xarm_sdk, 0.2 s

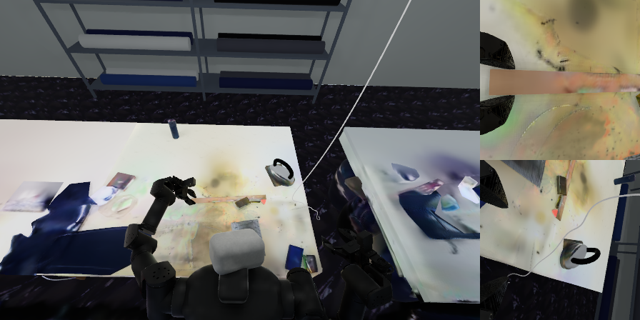R 275 -447 258, 76 30 -57, 39 -92 3, 92. L 553 275 21, 5 -43 -90, -100 -9 -1, 37. Camera -61 -7 1185, 64 -1 -77, 1 -100 2
right.set_servo_cartesian([274.8, -446.7, 257.7, 176.6, -55.0, 25.8])
right.set_gripper_position(850)
left.set_servo_cartesian([553.4, 275.1, 21.1, -179.5, -25.9, -85.1])
left.set_gripper_position(339)

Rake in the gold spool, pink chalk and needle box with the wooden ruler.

left.set_servo_cartesian([550.8, 274.9, 17.9, -180.2, -26.2, -85.0])
left.set_gripper_position(0)
